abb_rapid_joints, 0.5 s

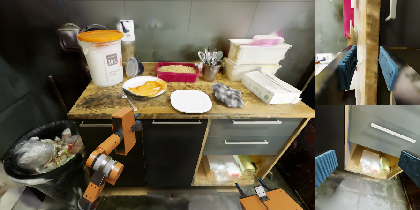R joints 68 -69 -83 -119 14 30 -9, 378 -397 -187, 92 0 -38, 12 -95 29, 88. L joints -96 -109 134 -120 33 63 70, 575 86 9, 91 -31 -26, -28 -2 -96, 29. Torso joints 33. Base. Camera 56 -1 456, 81 0 -58, 0 -100 0
T_ROB_R: MoveAbsJ [67.8,-68.8,-83.5,-118.8,13.5,29.7,-9.0], vmax, fine, tool0;
T_ROB_R: g_MoveTo 88.0;
T_ROB_L: MoveAbsJ [-95.6,-108.7,133.7,-119.5,32.6,63.3,70.2], vmax, fine, tool0;
T_ROB_L: g_MoveTo 29.4;
Set_torso [33.1];
Set_base [0.0,0.0,0.0];

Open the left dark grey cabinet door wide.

T_ROB_L: MoveAbsJ [-83.5,-106.0,124.9,-128.2,36.1,54.0,79.4], vmax, fine, tool0;
T_ROB_L: g_MoveTo 30.0;
Set_base [0.0,0.0,0.1];
